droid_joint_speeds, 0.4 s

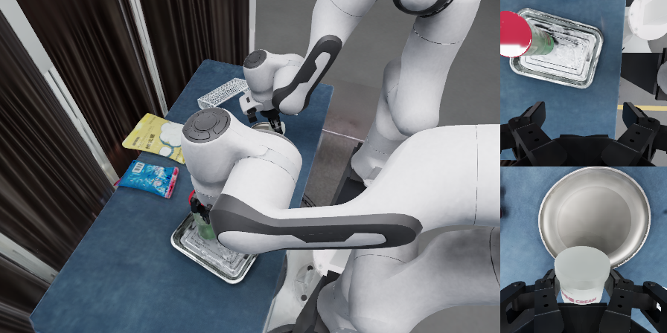R joints 17 3 -13 -154 -13 143 -64, 353 -248 65, -21 -16 -97, 56 -83 2, 45. L joints 1 -40 0 -155 -1 112 44, 320 251 292, -4 -1 -100, -100 -3 4, 85. Camera 170 524 965, 20 -53 -82, -94 -35 0

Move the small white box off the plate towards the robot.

[-0.03, -0.16, -0.02, -0.31, 0.08, 0.11, 0.35, 0.94, 0.00, 0.00, 0.00, 0.00, 0.00, 0.00, 0.00, 0.00]
